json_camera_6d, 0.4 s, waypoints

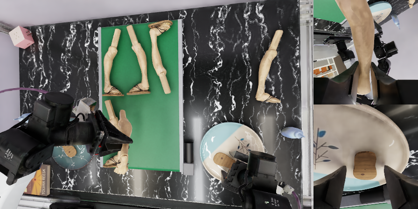R 248 201 645, 19 0 98, -36 93 7, 66. L -85 100 510, 78 7 63, 44 -77 -47, 21. Camera 705, -20 1 -98
{"right": {"position": [0.248, 0.201, 0.645], "rotation": [0.914, 0.365, -0.180, -0.358, 0.931, 0.073], "gripper": 0.066}, "left": {"position": [-0.085, 0.100, 0.510], "rotation": [-0.449, -0.640, 0.624, 0.444, -0.765, -0.466], "gripper": 0.021}}

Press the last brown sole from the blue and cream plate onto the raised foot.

{"right": {"position": [0.248, 0.199, 0.646], "rotation": [0.921, 0.348, -0.175, -0.338, 0.937, 0.083], "gripper": 0.066}, "left": {"position": [-0.085, 0.100, 0.510], "rotation": [-0.449, -0.640, 0.624, 0.444, -0.765, -0.466], "gripper": 0.000}}
